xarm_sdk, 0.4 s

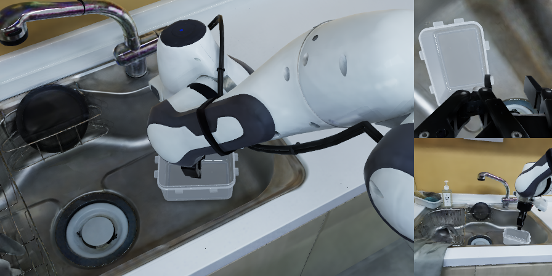R 576 76 301, -4 -4 -100, -78 63 0, 44. Camera 91 341 1153, 50 -30 -81, -51 -86 0
arm.set_servo_cartesian([576.1, 76.4, 300.6, 179.9, -3.4, -129.1])
arm.set_gripper_position(422)

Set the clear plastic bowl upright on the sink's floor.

arm.set_servo_cartesian([598.1, 71.7, 252.9, 180.8, -2.6, -122.7])
arm.set_gripper_position(427)
